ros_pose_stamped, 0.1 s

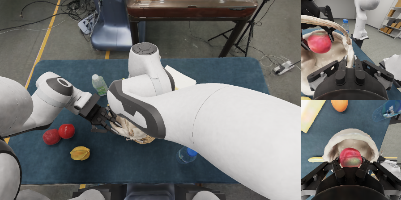R 389 40 182, -16 12 -98, -98 -10 15, 66. L 312 136 164, -42 -75 -52, -90 43 11, 21. Camera 131 -24 854, 41 2 -91, 1 -100 -2
right_pose: {position: {x: 0.3893, y: 0.0398, z: 0.1820}, orientation: {x: 0.735, y: -0.671, z: -0.099, w: 0.011}}
right_gripper: {position: 0.0664}
left_pose: {position: {x: 0.3117, y: 0.1364, z: 0.1642}, orientation: {x: 0.488, y: -0.721, z: 0.220, w: 0.440}}
left_gripper: {position: 0.0213}

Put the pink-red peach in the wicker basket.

right_pose: {position: {x: 0.3820, y: 0.0370, z: 0.1530}, orientation: {x: 0.739, y: -0.668, z: -0.081, w: 0.019}}
right_gripper: {position: 0.0270}
left_gripper: {position: 0.0000}
